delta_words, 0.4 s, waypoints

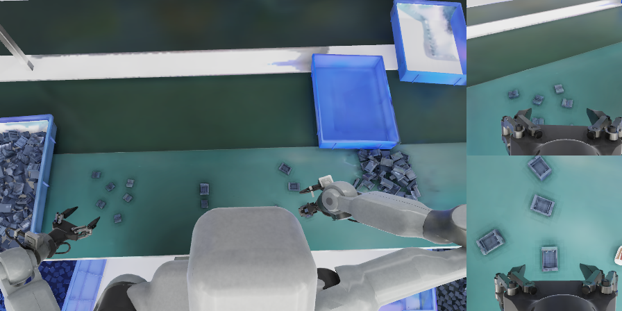R 294 1242 349, -6 98 17, 95 0 31, 89. L -491 1144 307, 32 63 71, 92 -1 -40, 89. Camera 1302, 0 91 41, 100 0 0

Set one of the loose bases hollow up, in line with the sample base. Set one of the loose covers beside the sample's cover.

R right 0 tipaway 0 L left 31 down 11 away 23 tipnear 7 cw 7 tipleft 6
